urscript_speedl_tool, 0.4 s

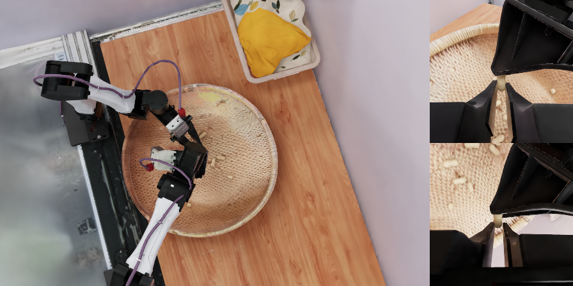R -13 1306 168, 9 86 50, 10 -51 85, 11. L -22 1319 187, 71 2 -70, -70 -2 -71, 12. Camera 1493, 2 99 16, 100 -2 0

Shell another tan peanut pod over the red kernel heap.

speedl(in_tool([-0.017, -0.018, -0.042, 0.04, 0.04, 0.02]), a=5) # right
rq_move(233) # right
speedl(in_tool([-0.025, 0.022, -0.029, 0.05, -0.12, -0.02]), a=5) # left
rq_move(233) # left
